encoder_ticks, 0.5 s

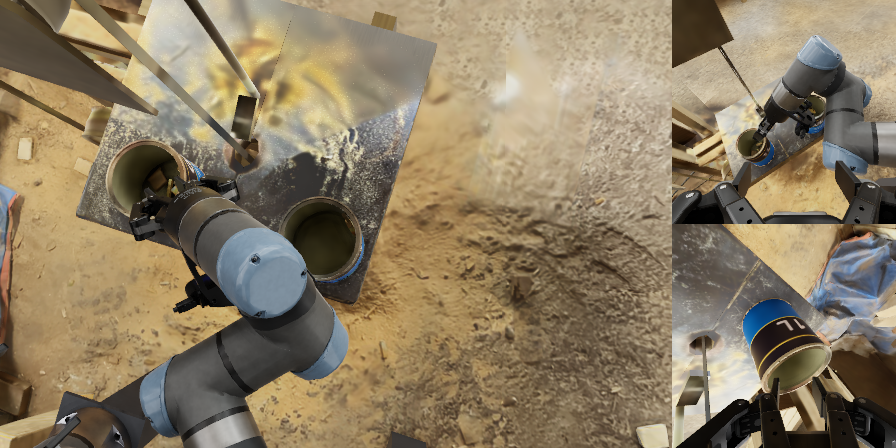R joints -43 -105 -95 -34 111 -161, 505 193 812, 11 65 -75, -60 65 47, 39. L joints -75 -54 -90 -97 70 42, 324 154 1081, 54 -21 -82, -51 -85 -12, 87. Camera 554 -102 1620, -3 8 -100, 29 -95 -9
1564,858,968,1657,3309,221,39,1195,1436,1026,948,2848,2531,87

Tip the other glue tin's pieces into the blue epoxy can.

1618,845,948,1753,3298,-82,39,1195,1436,1026,948,2848,2531,88
